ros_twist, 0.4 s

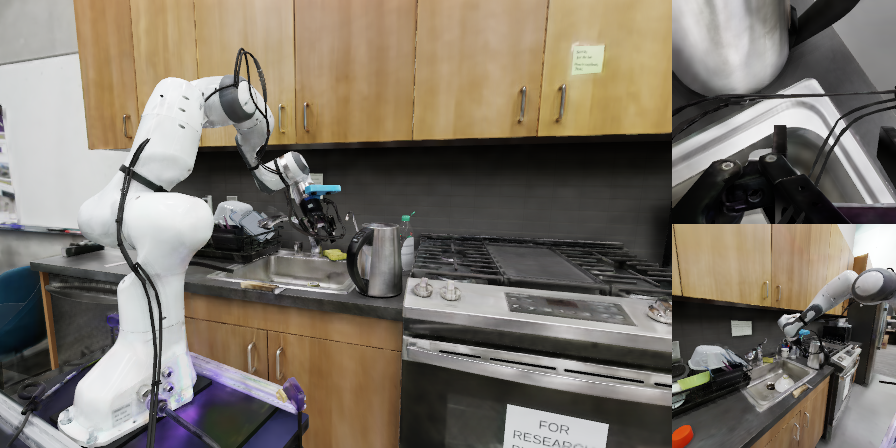R 584 -59 282, -22 -56 -80, -94 35 1, 59. Camera -374 -591 501, 88 45 -14, 46 -89 0

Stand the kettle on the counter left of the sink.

twist: {linear: {x: -0.090, y: -0.088, z: 0.100}, angular: {x: -0.53, y: 0.20, z: 0.04}}
gripper: {position: 0.054}
